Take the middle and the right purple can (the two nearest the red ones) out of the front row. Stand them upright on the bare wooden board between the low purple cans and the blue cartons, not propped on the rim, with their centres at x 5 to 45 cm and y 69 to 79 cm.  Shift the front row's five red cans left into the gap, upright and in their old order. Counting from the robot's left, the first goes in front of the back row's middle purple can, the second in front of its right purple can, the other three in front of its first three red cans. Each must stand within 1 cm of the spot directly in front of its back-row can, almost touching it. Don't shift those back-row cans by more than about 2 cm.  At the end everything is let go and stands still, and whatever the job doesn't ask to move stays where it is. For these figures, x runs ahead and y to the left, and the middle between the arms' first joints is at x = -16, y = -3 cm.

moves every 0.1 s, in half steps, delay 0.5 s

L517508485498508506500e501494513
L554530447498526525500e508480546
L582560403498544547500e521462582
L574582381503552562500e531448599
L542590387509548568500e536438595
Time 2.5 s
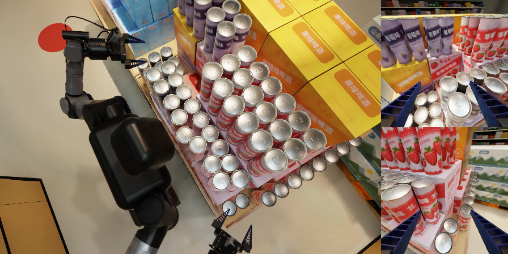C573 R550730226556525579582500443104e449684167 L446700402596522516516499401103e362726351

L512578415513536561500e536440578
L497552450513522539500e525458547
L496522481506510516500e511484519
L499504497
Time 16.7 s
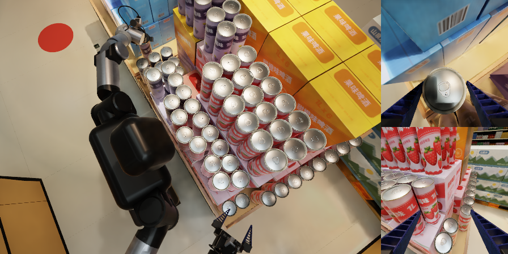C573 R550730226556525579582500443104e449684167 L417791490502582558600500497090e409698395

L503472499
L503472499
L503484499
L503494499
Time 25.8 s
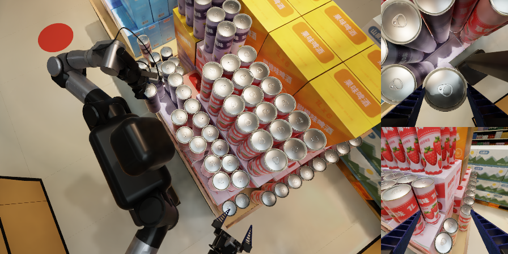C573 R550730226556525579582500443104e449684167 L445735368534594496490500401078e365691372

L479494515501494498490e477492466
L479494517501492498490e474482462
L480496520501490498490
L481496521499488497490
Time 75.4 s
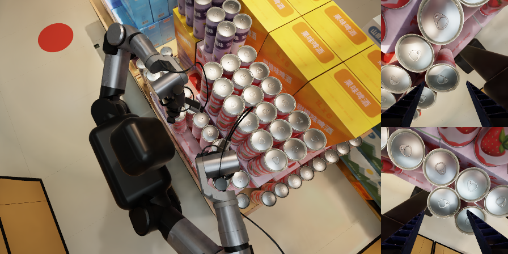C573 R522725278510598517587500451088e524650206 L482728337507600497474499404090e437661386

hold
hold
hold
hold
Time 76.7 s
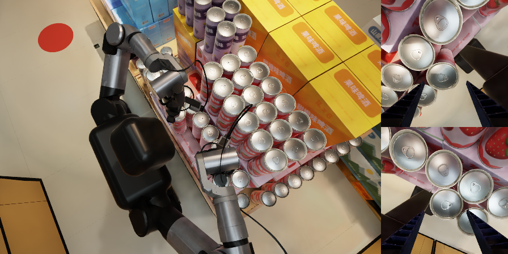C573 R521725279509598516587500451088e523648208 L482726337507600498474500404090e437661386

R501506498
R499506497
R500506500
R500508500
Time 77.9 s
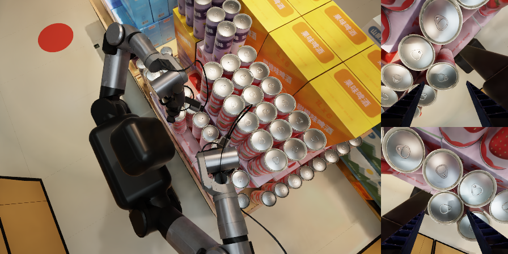C573 R522729280508599515587500451088e522647210 L482726337507600498473500404090e437661386

hold
R497510501
R496518500
R498514499
R500514500
R501516503
R502516501
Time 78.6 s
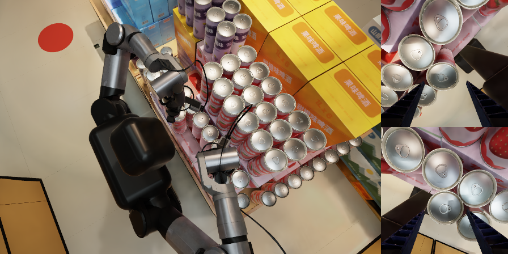C573 R522729280508599515587500451088e522646210 L482726337507600498473500404090e437661386

R502512501
R502512501
R501512503
R502510504
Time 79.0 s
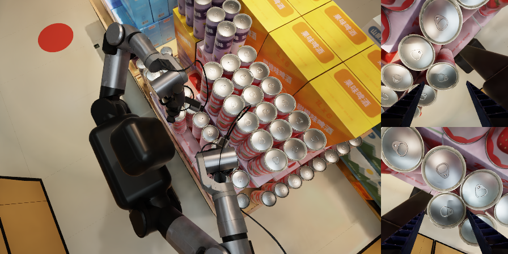C573 R522733280508599515587500451088e523647211 L482726337507600498473500404090e437661386

R503510502
R503510502
R502508501
R503506502
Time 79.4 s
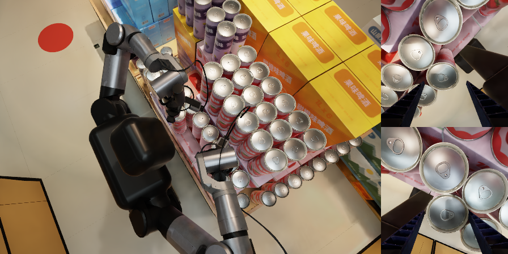C573 R521735280508599515587500451088e523647212 L482726337507600498473500404090e437661386

R503506502
R503508502
R503506499
R503502499500500500478e494492501
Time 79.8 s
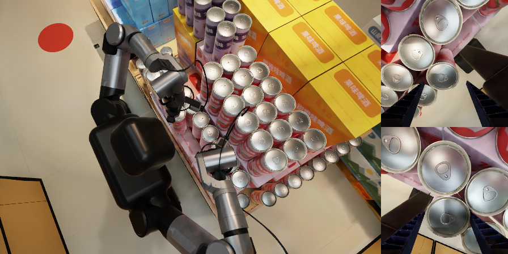C573 R522737280508599514587500451088e524647212 L482726337507600498473500404090e437661386

R502500501500500500478e493492500
R502498504501500498487
R502498504503500499490
R502498504503500499490
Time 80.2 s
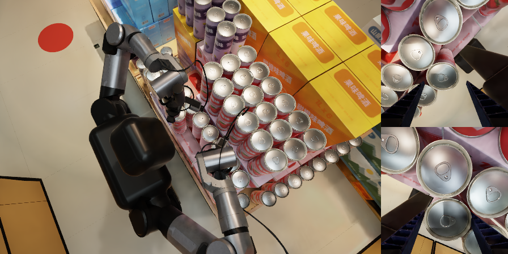C573 R522738281508599514587500451088e524647213 L482726337507600498473500404090e437661386

R502498504503500499490
R501488503
R499480502
R502482501
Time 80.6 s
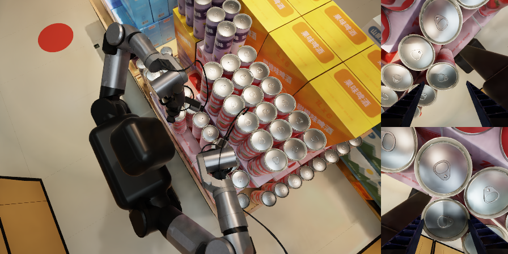C573 R522738280508599514587500451077e523646213 L482726337507600498473500404090e437661386

R505490503
R503494502
R503494502
R503496502
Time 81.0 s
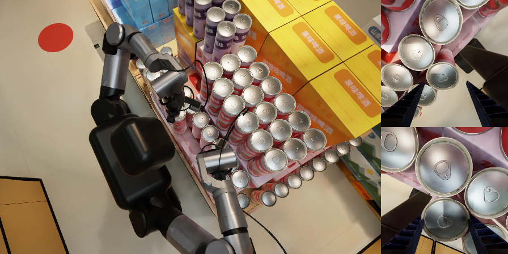C573 R521737280508599514587500451077e523646212 L482726337507600498473500404090e437661386

R502496501
R502496501
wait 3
R491498503498500499490 L497500508
R480498509497498501490 L493500515501500498500
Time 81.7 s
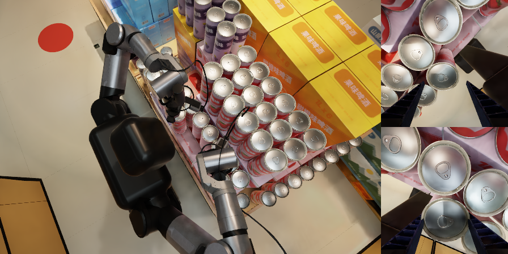C573 R522736280508599515587500451077e523646212 L482726337507600498473500404090e436661386

R472500510 L489500517
R470502509499496502490 L488502518
R472502510497490501490 L488502518
R472502510497488501490 L489502517498500499500
R476502515497486501490 L489500517
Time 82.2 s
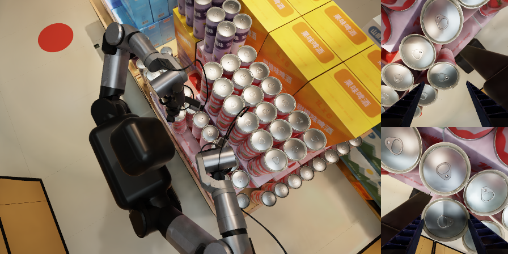C573 R520735281508599514587500451077e522645213 L481726339508600498473500404090e435661386

R477502521499484502490 L489502517
R480502523499482502490 L489502517501498498500
R483502522497480501490 L489502517
R483504522497480501490 L489500517
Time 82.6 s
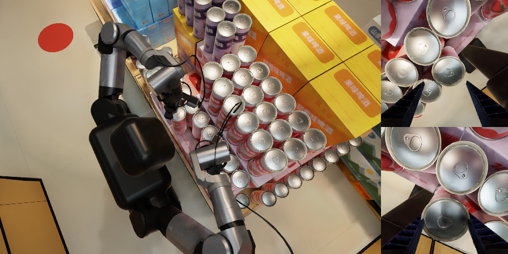C573 R515735284507599514590500455077e522643218 L479726343509600498473500404090e430661387

R483504522499482502490 L489500517498500499500
R483504522499482502490 L489502517
R481504521497484501490 L489502517
R481502521497488501490 L489502517
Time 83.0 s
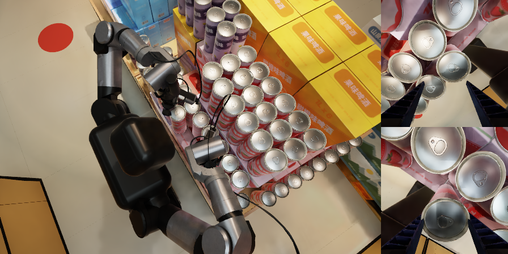C573 R511735289505599514595499468077e522642223 L477725346510599498474501404090e425662389

R483502522499490502490 L489502517498500499500
R485502524499492502490 L489502517e468496498
R483504522499494502490 L490500515
R483504522 L489500517499498497500
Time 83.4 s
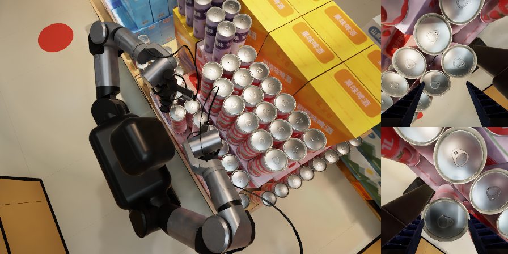C573 R508735293504599514598499480077e522642229 L475725350511599498473501404090e420662389

R483504522 L489500517
R483502522 L489502517
R483502522 L489502517
R485502524 L488502518
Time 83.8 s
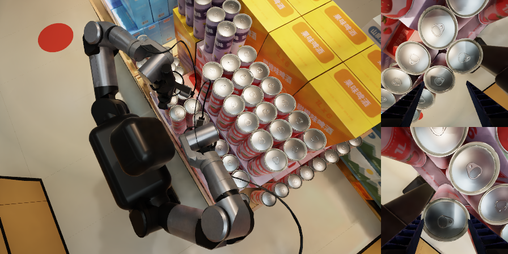C573 R505735298503599514599499486077e522641235 L473725353511599497473500404090e414662389

R485502524 L488502518498500499500
R485500524 L489502517
R485500524 L489502517
R485502524 L489504517
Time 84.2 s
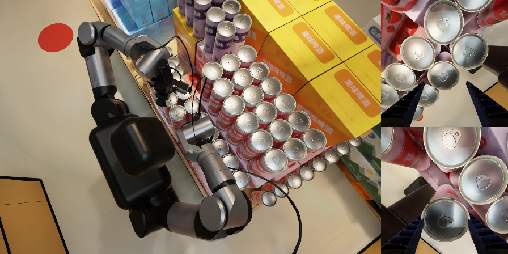C573 R502735303502599514599500487077e520640241 L471725357513599497473501404090e409662389

R485502524 L489502517498498499500
R483500522 L488502518
R485500524 L489502517
R485502524 L489502517
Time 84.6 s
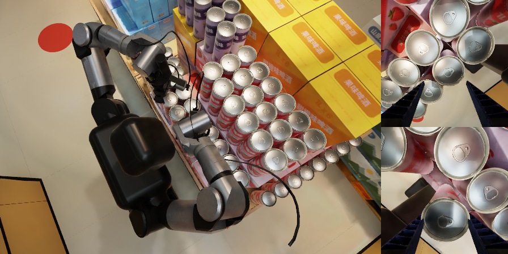C573 R499735308502599514599500487077e519640246 L469725360514599497473501404090e404663388

R485502524 L490502520498498499500
R486502525 L490502520
R489504524503500499490 L491502518
R491504521 L491502518500500500500
